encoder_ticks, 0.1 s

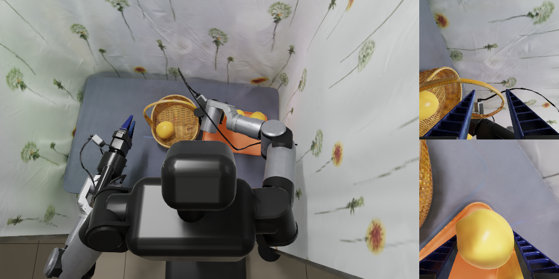R joints -70 -27 78 -72 -42 65 -57, 489 -75 37, 45 -2 -89, 60 -74 32, 77. L joints 33 39 0 -133 14 0 -14, 367 261 260, 97 -22 -11, 9 -9 99, 50. Camera -37 -48 1289, 30 0 -95, 0 -100 0
1247,1746,2934,1224,1575,2790,1400,77,2428,2488,2045,534,2213,2053,1885,50

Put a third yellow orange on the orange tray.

1254,1746,2925,1226,1582,2792,1398,99,2374,2463,2009,510,2196,2122,1900,50
